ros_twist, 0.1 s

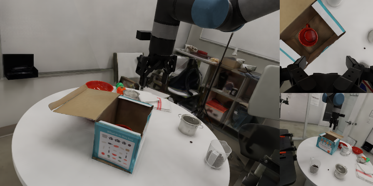R 581 29 291, -1 -8 -100, -19 -98 8, 85. Camera 237 520 506, 57 -71 -40, -70 -68 22

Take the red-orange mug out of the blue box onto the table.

twist: {linear: {x: 0.052, y: 0.056, z: -0.149}, angular: {x: -0.03, y: 0.03, z: 0.24}}
gripper: {position: 0.085}
